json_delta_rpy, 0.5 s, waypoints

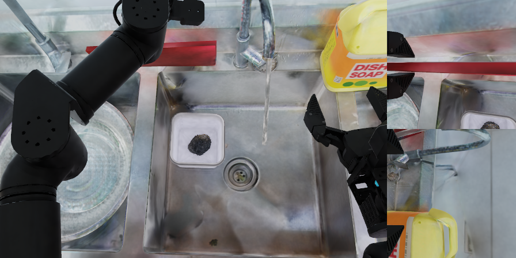R 482 -229 249, 96 14 -25, 14 -99 -1, 108. L 673 203 146, 26 29 -92, -96 0 -27, 25. Camera 153 -1 868, 36 9 -93, 4 -100 -9

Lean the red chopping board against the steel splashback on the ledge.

{"left": {"position": {"x": 27.2, "y": -2.2, "z": -3.4}, "rotation": {"roll": -0.2, "pitch": -5.6, "yaw": 0.0}, "grip": 0.38}}
